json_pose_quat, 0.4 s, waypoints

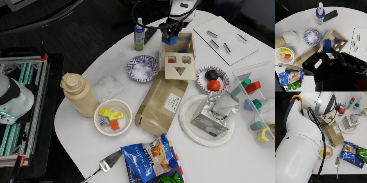R 644 156 234, -2 12 -99, 89 46 4, 30. Camera 479 -322 739, 3 45 -89, 100 -7 0
{"arm": {"position": [0.644, 0.156, 0.234], "rotation": [0.039, -0.517, -0.854, -0.045], "gripper": 0.030}}

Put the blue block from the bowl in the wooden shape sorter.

{"arm": {"position": [0.692, 0.196, 0.219], "rotation": [0.010, -0.491, -0.871, -0.004], "gripper": 0.012}}
